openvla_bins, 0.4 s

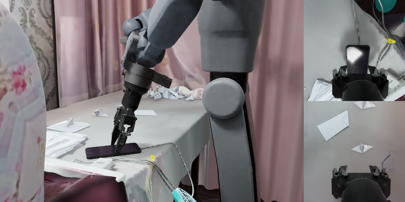R -98 -79 1381, 2 100 6, -92 0 39, 70. L -105 133 756, -33 94 9, 30 20 -93, 70. Camera 294, 0 -98 -20

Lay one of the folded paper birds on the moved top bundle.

174 115 195 143 169 136 179 128 122 126 128 128 127 144
